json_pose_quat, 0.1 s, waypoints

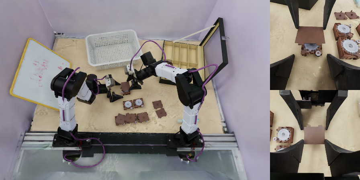R 317 7 81, -16 83 -53, 98 22 4, 56. L 305 60 23, 20 -96 -19, -98 -21 1, 87. Camera -186 12 975, 46 -4 -89, 0 -100 4
{"right": {"position": [0.317, 0.007, 0.081], "rotation": [0.366, -0.540, -0.689, -0.316], "gripper": 0.056}, "left": {"position": [0.305, 0.060, 0.023], "rotation": [0.403, 0.602, -0.484, 0.491], "gripper": 0.087}}

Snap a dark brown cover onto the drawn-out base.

{"right": {"position": [0.320, 0.009, 0.071], "rotation": [0.354, -0.545, -0.694, -0.310], "gripper": 0.014}, "left": {"position": [0.309, 0.055, 0.022], "rotation": [0.396, 0.606, -0.479, 0.496]}}
